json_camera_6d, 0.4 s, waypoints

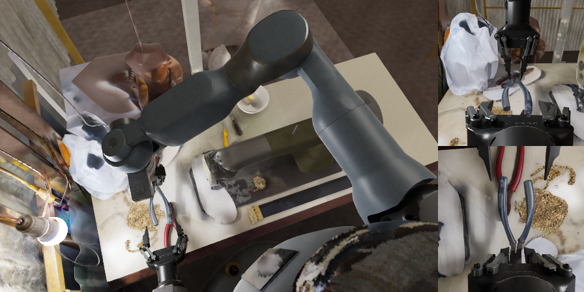R -185 114 886, -1 36 93, -96 24 -10, 24. L -155 211 826, -25 -64 72, 96 -25 11, 77. Camera 939, 0 -40 -92
{"right": {"position": [-0.185, 0.114, 0.886], "rotation": [0.263, 0.900, -0.349, -0.965, 0.242, -0.104], "gripper": 0.024}, "left": {"position": [-0.155, 0.211, 0.826], "rotation": [-0.112, -0.722, -0.682, 0.962, -0.250, 0.107], "gripper": 0.077}}

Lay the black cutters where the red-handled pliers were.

{"right": {"position": [-0.182, 0.131, 0.879], "rotation": [0.278, 0.895, -0.348, -0.960, 0.256, -0.109], "gripper": 0.000}, "left": {"position": [-0.155, 0.211, 0.826], "rotation": [-0.112, -0.722, -0.683, 0.962, -0.250, 0.106], "gripper": 0.078}}
